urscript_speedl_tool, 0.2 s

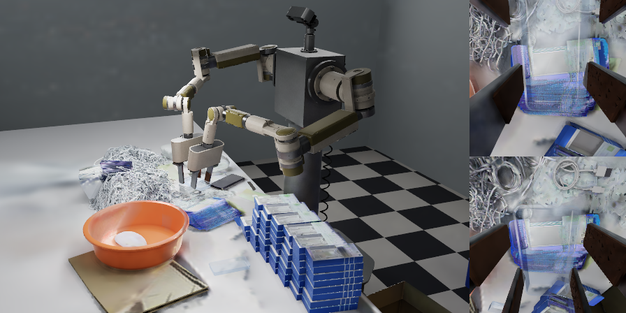R -178 742 1792, 1 100 -1, 71 0 71, 78. L -134 747 1747, -19 97 18, 71 1 70, 62. Camera 883, 0 34 94, 100 0 0

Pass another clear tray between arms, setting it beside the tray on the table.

speedl(in_tool([0.024, 0.000, -0.008, 0.00, 0.00, 0.00]), a=5) # right
rq_move(17) # right
speedl(in_tool([-0.021, 0.000, -0.007, 0.00, 0.00, 0.00]), a=5) # left
rq_move(72) # left
